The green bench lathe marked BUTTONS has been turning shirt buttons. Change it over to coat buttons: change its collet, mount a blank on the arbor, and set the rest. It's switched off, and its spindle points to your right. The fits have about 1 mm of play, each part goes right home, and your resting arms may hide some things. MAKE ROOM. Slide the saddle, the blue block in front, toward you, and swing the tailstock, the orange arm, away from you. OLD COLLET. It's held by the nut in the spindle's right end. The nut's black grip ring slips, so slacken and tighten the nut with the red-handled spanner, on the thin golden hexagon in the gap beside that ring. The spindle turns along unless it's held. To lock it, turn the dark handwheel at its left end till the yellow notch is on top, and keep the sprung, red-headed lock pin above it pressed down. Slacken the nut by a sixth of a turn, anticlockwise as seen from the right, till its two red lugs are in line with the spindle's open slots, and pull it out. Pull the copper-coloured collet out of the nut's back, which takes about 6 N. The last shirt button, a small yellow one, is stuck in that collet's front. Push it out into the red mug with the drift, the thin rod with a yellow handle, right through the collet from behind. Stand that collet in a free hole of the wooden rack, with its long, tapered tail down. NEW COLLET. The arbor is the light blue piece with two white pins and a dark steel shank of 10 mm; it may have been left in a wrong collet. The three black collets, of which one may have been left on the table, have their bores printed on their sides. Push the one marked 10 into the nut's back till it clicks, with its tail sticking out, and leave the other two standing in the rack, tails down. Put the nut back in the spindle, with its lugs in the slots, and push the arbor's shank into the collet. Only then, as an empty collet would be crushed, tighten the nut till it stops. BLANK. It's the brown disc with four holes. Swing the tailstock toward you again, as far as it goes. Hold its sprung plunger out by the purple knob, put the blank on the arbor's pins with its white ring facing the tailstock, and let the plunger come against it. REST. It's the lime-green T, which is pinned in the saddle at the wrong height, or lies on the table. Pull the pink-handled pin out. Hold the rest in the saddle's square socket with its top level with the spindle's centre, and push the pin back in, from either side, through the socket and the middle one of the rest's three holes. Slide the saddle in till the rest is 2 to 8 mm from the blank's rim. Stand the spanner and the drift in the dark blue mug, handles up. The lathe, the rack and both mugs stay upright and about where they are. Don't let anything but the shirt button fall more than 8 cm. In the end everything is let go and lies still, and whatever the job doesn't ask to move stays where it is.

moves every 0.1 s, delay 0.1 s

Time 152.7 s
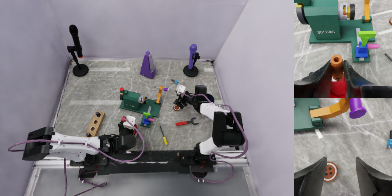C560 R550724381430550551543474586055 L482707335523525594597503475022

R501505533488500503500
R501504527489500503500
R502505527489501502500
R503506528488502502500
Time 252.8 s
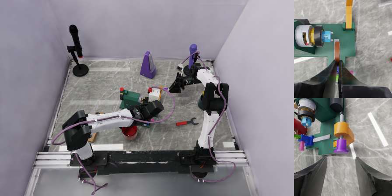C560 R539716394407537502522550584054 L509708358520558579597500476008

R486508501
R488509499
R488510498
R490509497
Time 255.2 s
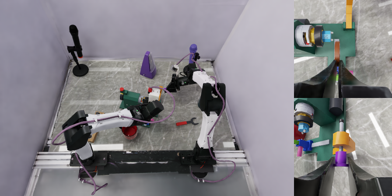C560 R533718394407537501521550584026 L509708358520558579597500476008

R518505498498501498476
R522506496498501497476
R522506495500502496490
R521506494502502495490
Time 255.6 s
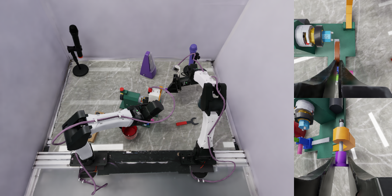C560 R535718393407537501521550584026 L509708358520558579597500476008

R516503490508502493490
R512500486514502492490
R508499484518502490490
R505499485519502490490
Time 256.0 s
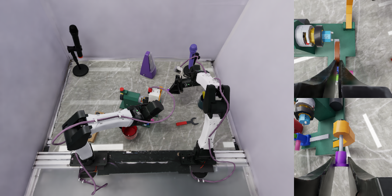C560 R538716391408539506523540589026 L509708358520558579597500476008

R504501486519503491490
R504501486518503491490
R504502486518504492490
R504503486517504492490
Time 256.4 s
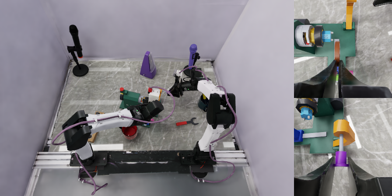C560 R536714385411542515524516596026 L509708358520558579597500476008

R503505484517504492490
R503506484517504493490
R503507484517504493490
R503507485516504493490
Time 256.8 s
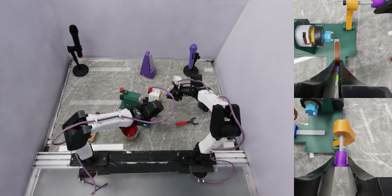C560 R535712380413543525524492597026 L509708358520558579597500476008

R504509485516505493490
R504510485516505493490
R503511485517505493490
R504512486517505493490
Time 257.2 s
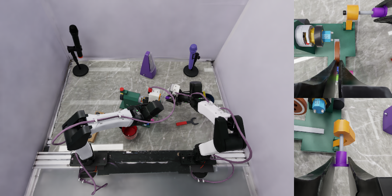C560 R534712374416541535523469592026 L509708358520558579597500476008

R504513486516505493490
R504514487516505493490
R505513492510505495490
R506513493509505496490
